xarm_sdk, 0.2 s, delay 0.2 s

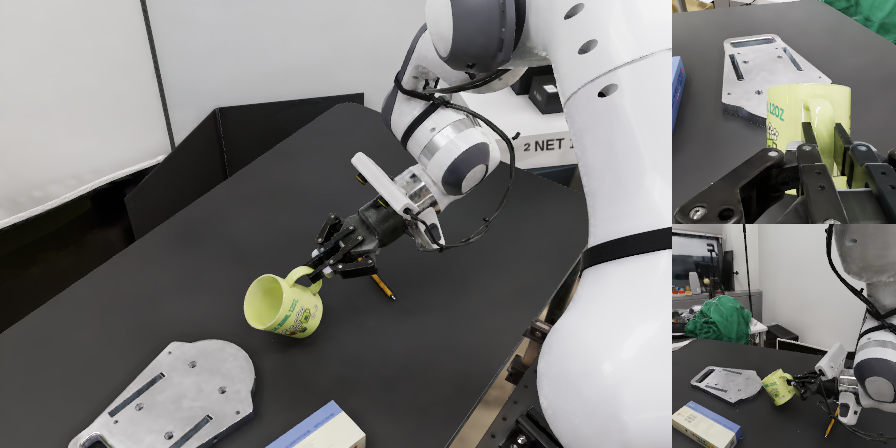R 506 -190 126, 38 84 -38, 91 -40 3, 18. Camera 58 344 851, 45 -59 -67, -80 -60 0
arm.set_servo_cartesian([506.1, -189.5, 125.6, 175.5, -67.3, 70.4])
arm.set_gripper_position(171)

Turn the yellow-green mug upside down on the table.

arm.set_servo_cartesian([530.6, -188.4, 153.9, 148.4, -67.7, 99.0])
arm.set_gripper_position(1)
